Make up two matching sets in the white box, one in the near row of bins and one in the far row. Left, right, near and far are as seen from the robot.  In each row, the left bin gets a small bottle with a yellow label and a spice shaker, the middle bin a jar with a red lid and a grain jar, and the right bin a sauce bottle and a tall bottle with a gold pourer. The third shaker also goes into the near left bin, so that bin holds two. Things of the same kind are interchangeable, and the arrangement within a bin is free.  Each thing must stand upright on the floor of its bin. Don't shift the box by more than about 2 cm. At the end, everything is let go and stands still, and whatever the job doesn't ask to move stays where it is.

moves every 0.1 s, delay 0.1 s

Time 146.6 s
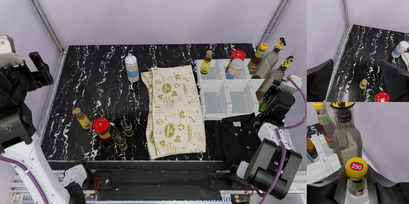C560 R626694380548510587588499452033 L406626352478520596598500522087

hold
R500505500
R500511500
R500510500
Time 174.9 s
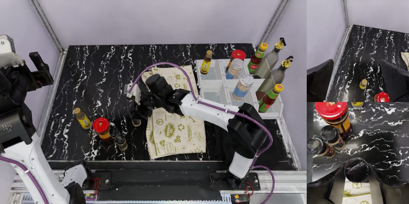C560 R472704354415553503505501600040 L406626352478520596598500522087

R518475501502496504490
R516475500502496504490
R514476499502496504490
R514477499502496504490
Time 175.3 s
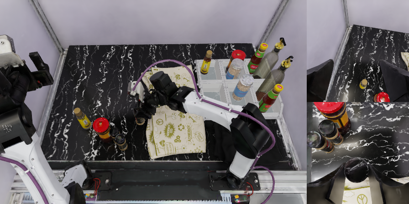C560 R476703355416554503504502600040 L406626352478520596598500522087

R514477499502496504490
R512477499502496504490
R510477497503496504490
R507477496503496505490
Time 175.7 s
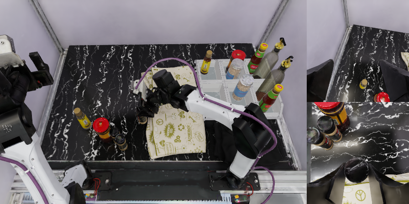C560 R478703356416554503504502600040 L406626352478520596598500522087

R505477495502496505490
R505477496502497505490
R505478496502497505490
R504480497502497504490
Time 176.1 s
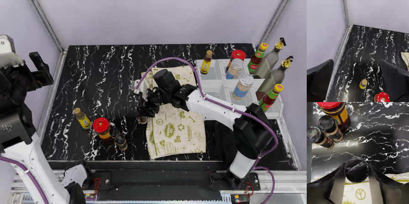C560 R479701356416554502503502600040 L406626352478520596598500522087

R502486498502498503490
R500496498
R500504499
R500506500
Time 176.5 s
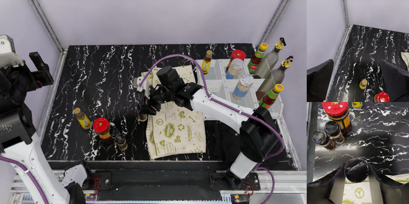C560 R480696355413550501501499600040 L406626352478520596598500522087

R500506500
R500506500
R500505500
R500505500
R500505500
R500505500
R500505500
R500505501
R501505501
R501505501
R500505501
R500504500
R500504500
R501503501
R501502501
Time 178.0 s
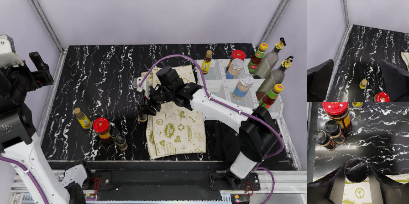C560 R480696355414550501501499600040 L406626352478520596598500522087

R501502501
R506500505500503500490
R512498509500506500490
R523494518500511500490
R532487527500516501490
R544477536502522502490
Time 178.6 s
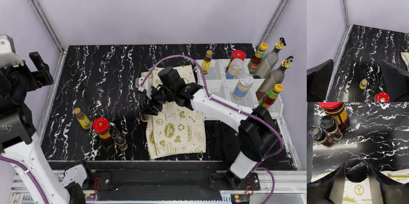C560 R483699358415553504506501600040 L406626352478520596598500522087

R552469540503526503490
R558467542503529503490
R560469544503531502490
R561476544502532501490
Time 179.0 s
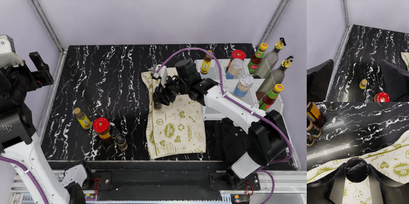C560 R498694371418552526531500595040 L406626352478520596598500522087

R561481544500532501490
R562483543500532501490
R563483544501532501490
R563480544502532501490
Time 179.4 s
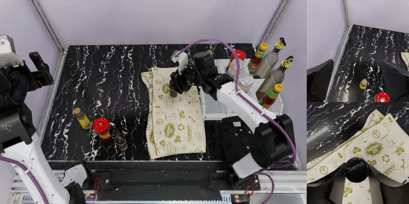C560 R517692386431553550559500581040 L406626352478520596598500522087

R562477545503532501490
R561473548504533502490
R561471551505533502490
R561475554505533502490
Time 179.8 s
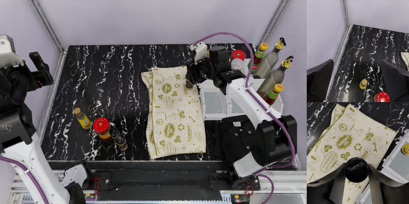C560 R535690398450554568580501560040 L406626352478520596598500522087

R563479553504534501490
R560483550504532501490
R557484547505531500490
R548489539505526500490
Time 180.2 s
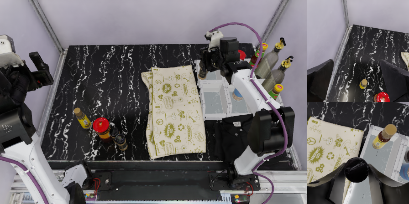C560 R553690412472555579594500533040 L406626352478520596598500522087

R541493534506522500490
R528496525506516501490
R518495520508511501490
R511487516509507501490
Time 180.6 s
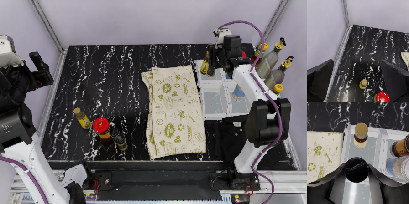C560 R563695419488558581599500515040 L406626352478520596598500522087

R507484513509505501490
R506486510507504500490
R506489508506504500490
R506490507506504500490
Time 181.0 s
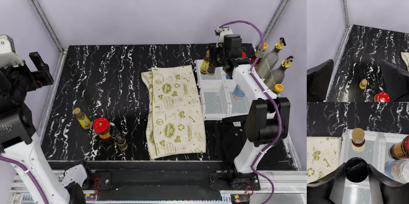C560 R564694421489555583599500513040 L406626352478520596598500522087

R506490507505504500490
R505491506505503500490
R504492504503502500490
R503494502
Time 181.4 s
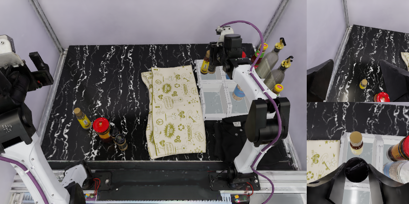C560 R565693422491552585599500511040 L406626352478520596598500522087

R502496500
R500497500
R500497500
R499497500
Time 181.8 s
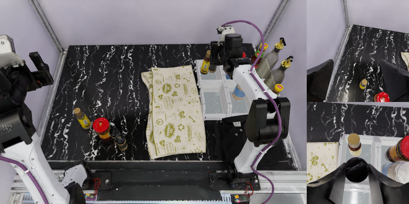C560 R565693423492551585600499510040 L406626352478520596598500522087

R499497500
R499497500
R499497500
R499497500
R499497500
R499497500
R500497500
R499497500
R499497500
R499498500
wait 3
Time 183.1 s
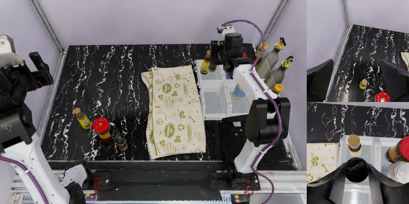C560 R565692423492551586600499510040 L406626352478520596598500522087

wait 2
R500502500
R501505500
R501513500
R501521500
R501532500
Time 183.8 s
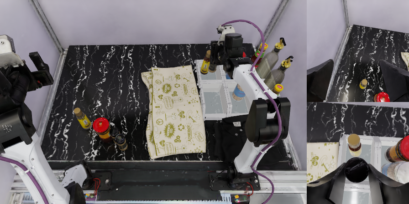C560 R565692423492551586600499510040 L406626352478520596598500522087

R501543500
R501546500
R500542502
R500538504
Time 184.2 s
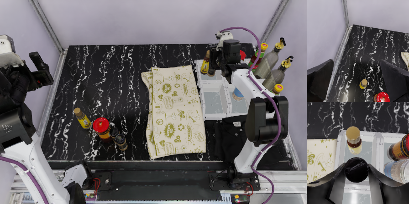C560 R566699422492552585600499510040 L406626352478520596598500522087

R500528503
R500525503
R500524501
R501526500
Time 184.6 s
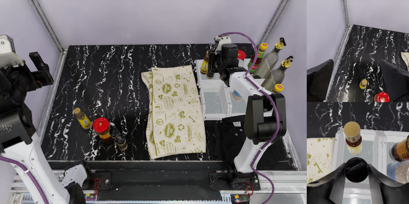C560 R565705423492550586600499510040 L406626352478520596598500522087

R501530499
R501529498
R501528498
R501527498
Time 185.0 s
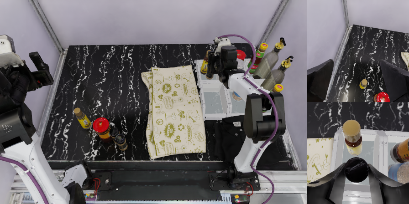C560 R565708423492550586600499510040 L406626352478520596598500522087

R501526498
R501524498
R501522497
R501520497
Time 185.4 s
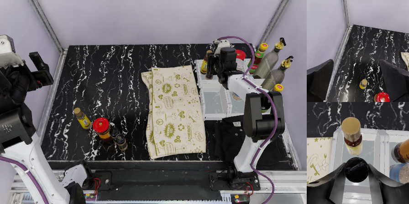C560 R565710424492550586600499510040 L406626352478520596598500522087

R501519496
R501518496
R501513497
R500504500
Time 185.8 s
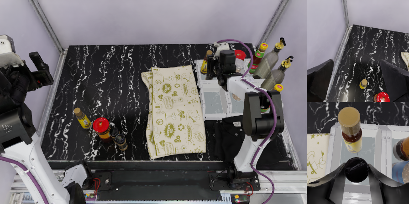C560 R566714423492552585600500510040 L406626352478520596598500522087

R500497502
R499496502
R500497501
R500498500
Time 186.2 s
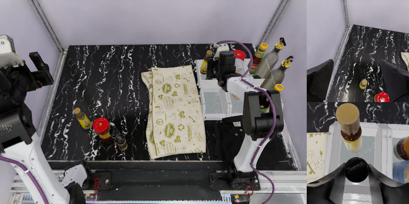C560 R566715423492551585600500510040 L406626352478520596598500522087

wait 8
R500503500
R500507500
R500507500
R500507500
R500508499500500500519
R500509499500500500519
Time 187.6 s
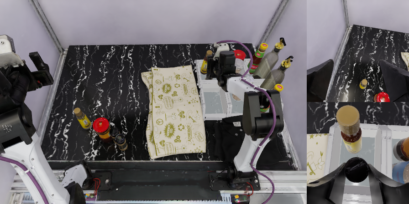C560 R566715423492550586600500510040 L406626352478520596598500522087

R500509499499500500518
R500509498
R500511496497500500500
R500510496497500500500
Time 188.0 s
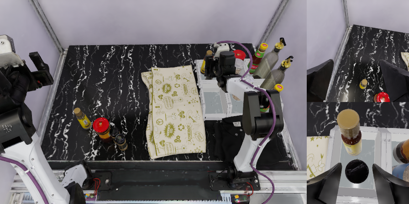C560 R566715424492548587600499509058 L406626352478520596598500522087

R500507496
R501494490
R501482484
R502474473
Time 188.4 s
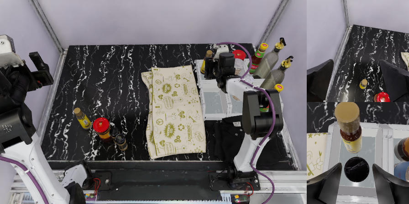C560 R566717423492550586600500510058 L406626352478520596598500522087

R503462466
R498456460502499500500
R493459457502498500500
R478472449500494500500
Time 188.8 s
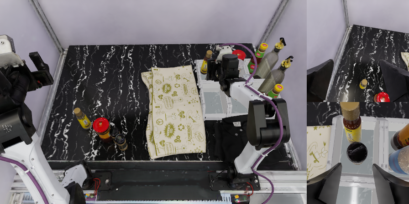C560 R567709414492550586600499510058 L406626352478520596598500522087

R465483444498490500500
R445492439497485500500
R436495439498482500500
R432498440498481500500
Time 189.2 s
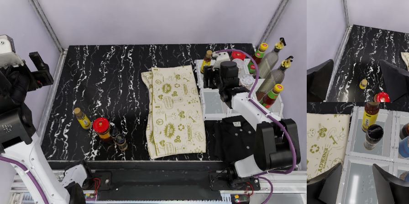C560 R559704401485549586598499517058 L406626352478520596598500522087

R433500441499482500500
R435501443499484500500
R437501444499485500500
R440501446499486500500
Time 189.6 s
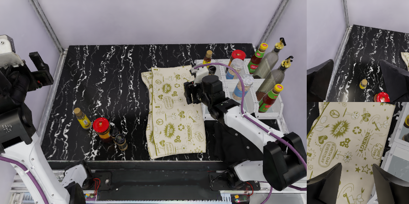C560 R533705380462550578590500544058 L406626352478520596598500522087

R441501447500486500500
R442502447500487499505
R442501448500487500505
R441499450501487500505
